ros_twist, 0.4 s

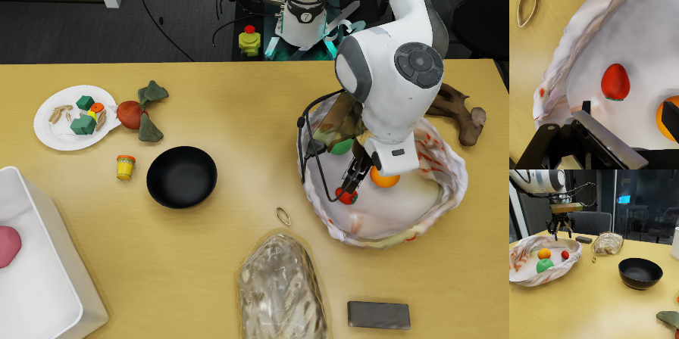R 633 84 129, 0 1 -100, -85 53 0, 68. Camera 985 -129 818, -47 -1 -88, -3 100 0

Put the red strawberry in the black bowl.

twist: {linear: {x: -0.007, y: 0.002, z: -0.111}, angular: {x: -0.01, y: 0.00, z: 0.08}}
gripper: {position: 0.068}
